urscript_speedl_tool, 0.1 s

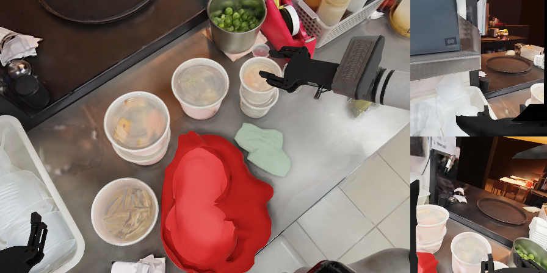R 135 560 362, -74 45 49, 43 -24 87, 41. L -307 534 38, -28 38 88, 95 0 31, 62. Camera 792, 0 94 35, 100 0 0

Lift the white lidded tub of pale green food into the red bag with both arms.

speedl(in_tool([-0.009, -0.096, 0.022, 0.32, -0.54, -0.43]), a=5) # right
rq_move(135) # right
speedl(in_tool([0.038, 0.124, 0.036, -0.22, -0.25, 0.15]), a=5) # left
rq_move(21) # left
